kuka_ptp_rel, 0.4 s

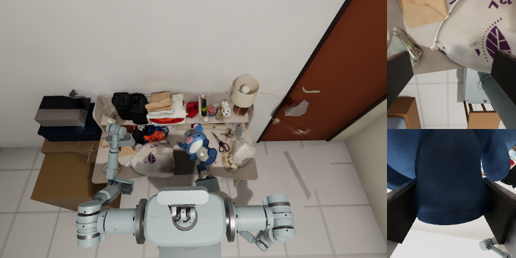R joints 89 -83 -135 -63 38 -60 120, 371 -101 181, 92 21 33, -2 87 -49, 58. L joints -115 -88 103 -112 -10 133 -19, 478 401 257, 4 -2 -100, 1 -100 2, 88. Camera -82 -28 1537, 48 -1 -88, -2 -100 0

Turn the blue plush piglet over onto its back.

R: PTP_REL {A1 0.77, A2 -1.22, A3 -2.76, A4 2.50, A5 8.06, A6 -1.80, A7 21.89}
R: GRIP(17.8)
